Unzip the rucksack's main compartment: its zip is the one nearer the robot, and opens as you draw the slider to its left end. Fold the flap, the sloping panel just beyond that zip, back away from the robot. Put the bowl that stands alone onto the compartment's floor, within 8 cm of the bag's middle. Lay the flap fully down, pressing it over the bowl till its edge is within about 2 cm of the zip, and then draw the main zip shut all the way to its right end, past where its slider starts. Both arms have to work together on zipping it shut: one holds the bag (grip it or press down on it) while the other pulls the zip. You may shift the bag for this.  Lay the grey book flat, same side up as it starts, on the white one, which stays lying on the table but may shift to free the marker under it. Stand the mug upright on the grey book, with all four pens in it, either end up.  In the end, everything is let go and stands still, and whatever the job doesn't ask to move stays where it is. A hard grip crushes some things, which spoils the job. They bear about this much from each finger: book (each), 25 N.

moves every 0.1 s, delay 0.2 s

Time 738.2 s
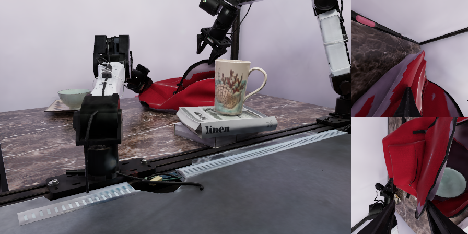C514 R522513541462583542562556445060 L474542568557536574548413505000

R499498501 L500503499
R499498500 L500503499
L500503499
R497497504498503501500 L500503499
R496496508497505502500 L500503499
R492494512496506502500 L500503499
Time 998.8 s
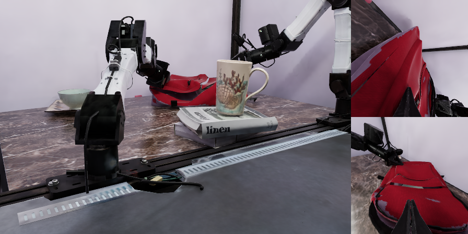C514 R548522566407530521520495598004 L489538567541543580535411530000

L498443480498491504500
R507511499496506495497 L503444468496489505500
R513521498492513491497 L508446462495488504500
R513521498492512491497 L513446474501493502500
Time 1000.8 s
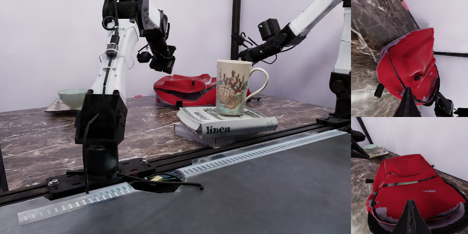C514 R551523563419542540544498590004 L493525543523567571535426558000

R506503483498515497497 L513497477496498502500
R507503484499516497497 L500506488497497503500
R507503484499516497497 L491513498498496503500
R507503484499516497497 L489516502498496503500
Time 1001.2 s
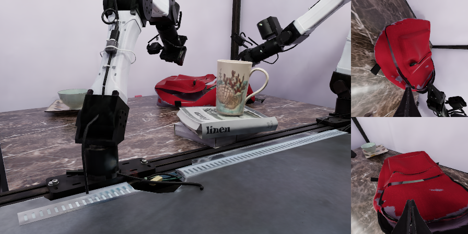C514 R551523553426546548554499584004 L502518534525568569536428559000

R504502482498514498497 L490514503499496502500
R501501481498512498497 L491512504500497502500
R501501487499509499497 L492510504500497502500
R498499489499504499497 L495505505
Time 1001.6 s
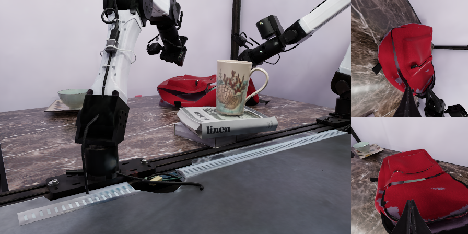C514 R551524547432549555563499578004 L501521533523570567536430561000

R496498490500500500497 L497501505
R493497488 L499501505
R491496487500496501497 L499503503
R491495488500495502497 L499504502
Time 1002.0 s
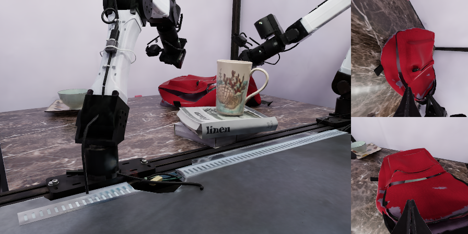C514 R550524543435550558566498575004 L500521533521570568536429561000

R491494489499495502497 L499505501
R490494489499495502497 L499505500
R489493488500494503497 L499505500
R489492489500494503497 L500505500
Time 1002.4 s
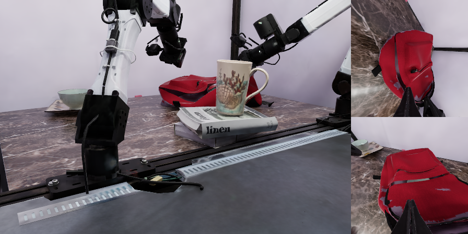C514 R549525540435550556564498576004 L500521534521569569536429560000

R490492492500495503497 L500505500
R492492494500496503497 L500505500
R492491496500496503497 L501504500
R492491496500496503497 L500503500
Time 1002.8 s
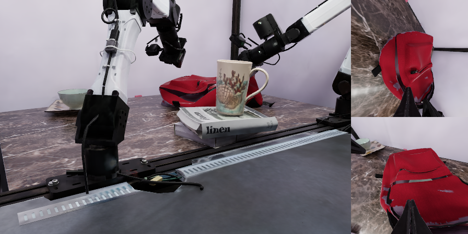C514 R548525539434551556563498577004 L500521534521569569536429560000

R492491496500496503497
R492492496500496504497
R492492496500496504497
R492492496500496503497
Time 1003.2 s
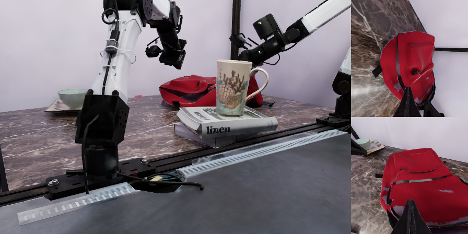C514 R548525539434551556563498577004 L500522534521570569536429561000

R493492497500497503497
R494492498500498503497
R495492500501499503497
R496491501501499503497
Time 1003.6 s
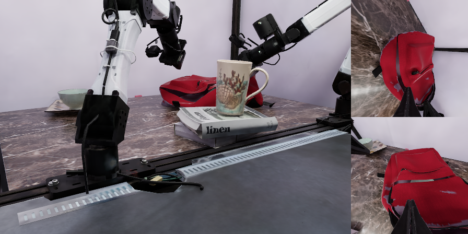C514 R548525538432551553561499579004 L500522534521570569536429561000

R496492502501500503497
R497492502502500503497
R497492503502501503497
R497492503502501502497
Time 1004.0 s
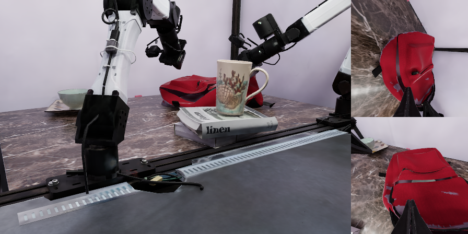C514 R547525537432551552561500580004 L500522534521570569536429561000

R498493503
R498493503
R498493503
R498494503
R498494503
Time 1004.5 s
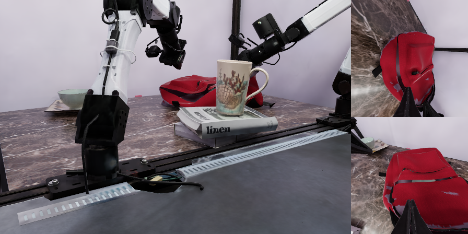C514 R547525537432552552560499580004 L500522534521570568536430561000

R498494503
R498494503
R498494503
R498494503
R498494503
R498494503 L506512496496500501500
R498494503 L512526492490500503500
R498494503 L513528492490500503500
R498494503 L519535492489500504500
R498494503 L527537490488501504500
R498495502 L531536493490502504500
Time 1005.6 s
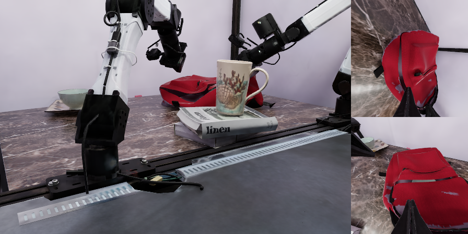C514 R547525537432552552560499580004 L501528533520575563537435566000

R499495502 L531538495490503504500
R499495502 L522541495490502504500
R499495502 L514540497491501504500
R499495502 L507529495493500503500
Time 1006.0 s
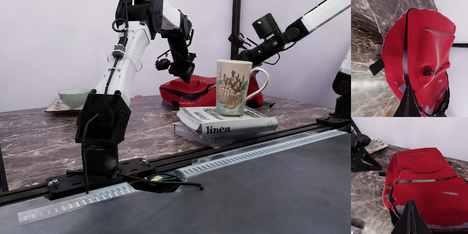C514 R547525537432552552560499580004 L509538534520580556541441570000

R499495502 L506525496494500503500
R499495502 L506521498496500502500
R499495502 L507521500497500502500
R499495502 L506519497497500502500
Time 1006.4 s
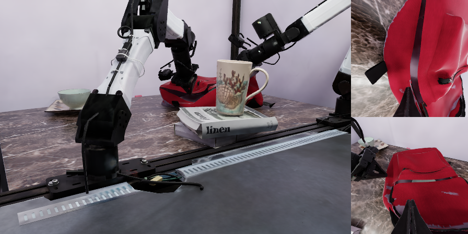C514 R547525537432552552560499580004 L510545534519584552542446573000

R499495502 L507516499
R498495501 L508511501500500501500
R499495501 L507510501
R498495501 L507513498
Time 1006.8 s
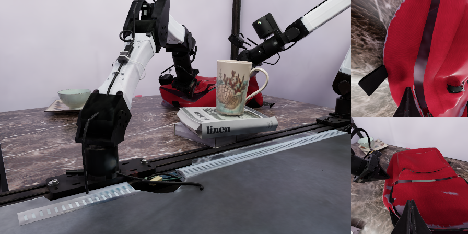C514 R547525537432552552561499580004 L510550535518585550543448574000

R498496501 L507513498
R498496501 L506516497499500502500
R498496501 L506520495497500502500
R498496501 L505522494497500502500
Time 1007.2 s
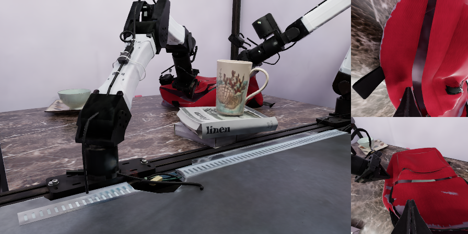C514 R547525537433552552561499579004 L510550535518584551542447573000

R498496501 L506518495497500502500
R498496501 L506512495
R498496501 L506509496
R498496501 L506507496
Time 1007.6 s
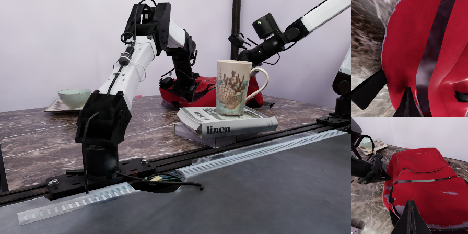C514 R547525537433552552561499579004 L510554535518585549543449574000

R498496501 L506507496
R499496501 L506507496
R499497501 L505507496
R499497500 L504506497
R499497500 L501504498
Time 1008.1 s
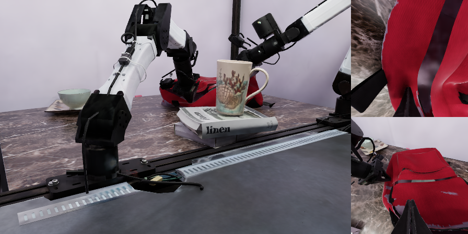C514 R547525537432552553561499579004 L511554534518586549543449574000

R499497500 L499503499
R499497500 L498503500
R499498500 L498503500
R499498500 L499503499
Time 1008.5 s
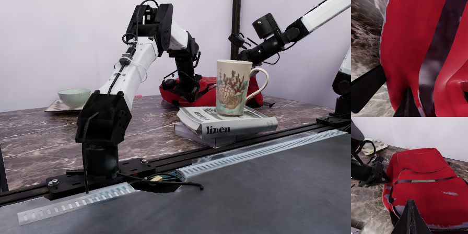C514 R547525537432551553561499579004 L512555534517586548544449574000

R499498500 L499502499
R499498500 L499502499
R499498500
R499498500
R499498500
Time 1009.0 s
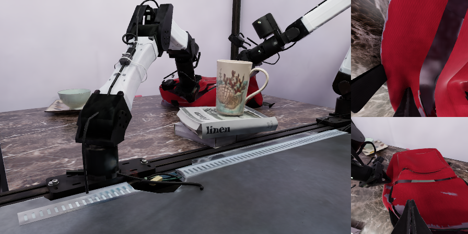C514 R547525537432551553561499579004 L512555534517586548544449575000

R499498500
hold
hold
hold
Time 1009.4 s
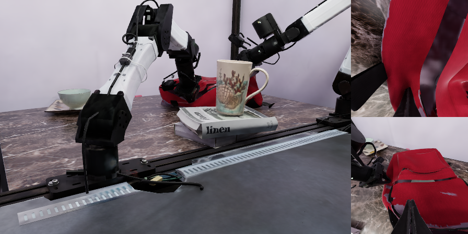C514 R547524537432551553561499579004 L512556534517586548544450575000

L499502500
L499505500
L500507501
L500508501
L500508500
L499508499
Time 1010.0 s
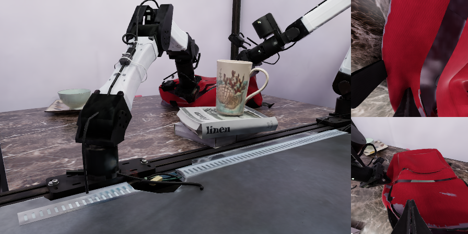C514 R547524537432551553561499579004 L512556534517586549543449574000

L499508499
L499508498
L499508497
L499508497
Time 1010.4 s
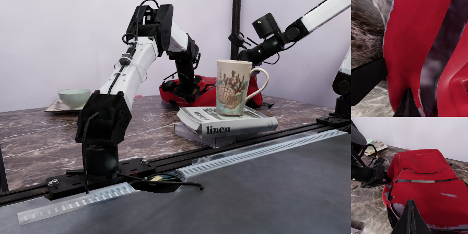C514 R547524537432551553561499579004 L512556535517585550543448574000

L499508497
L500507497
L500507497
L500507497
L499507497
L500507497
L500507497
L500507497
L499507497
L499506497
L499506497
L499506497
L499506497
L499506497
L499509497
L499512497
L499512497
L499512497
R501505493498491498497 L498512497
R502511485497483496497 L499512496
R505510487497479496497 L499512496
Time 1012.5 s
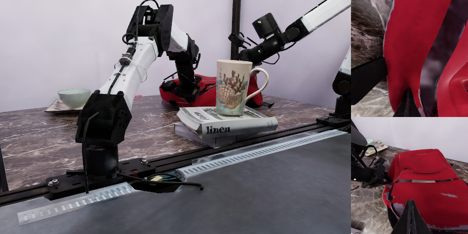C514 R547524537431551551559499581004 L512556535517585551543447573000

R510510489497477495497 L499512496
R515509495497482495497 L498512496
R518508498498486496497 L498512495
R518508497498487496497 L498512494497500501500
